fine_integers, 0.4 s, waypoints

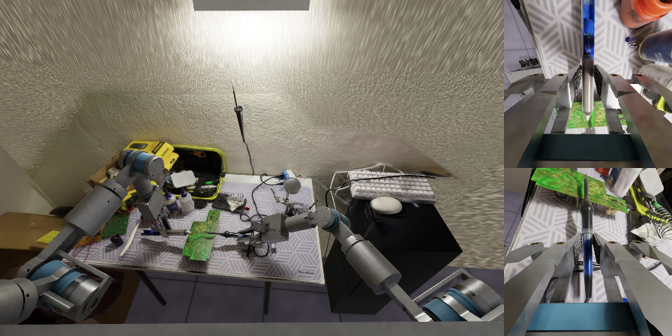R 526 50 40, 25 68 -69, 96 -10 25, 19. L 538 329 60, -1 -3 -100, 99 -14 0, 21. Base. Camera 48 3 844, 73 1 -69, 0 -100 -1
52632,5025,4030,-18501,-18583,-10158,1897,53847,32938,5961,23621,20418,-393,2058,0,0,0

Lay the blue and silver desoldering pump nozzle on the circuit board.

52679,5083,4118,-18501,-18583,-10158,0,54448,32904,5648,23296,20703,-422,0,-4,5,-2
